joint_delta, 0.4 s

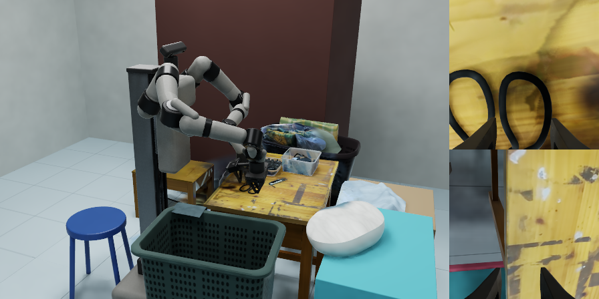R joints -55 51 -55 -83 -56 -68 -36, 429 -209 109, -1 24 -97, -3 97 24, 25. L joints -42 30 -82 -123 -35 72 -66, 316 -11 39, 7 -4 -100, -97 24 -8, 35. Camera 800 -1667 815, -31 89 -34, 95 33 0

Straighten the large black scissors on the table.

R500500500500500500500501 L491458538593526459450501
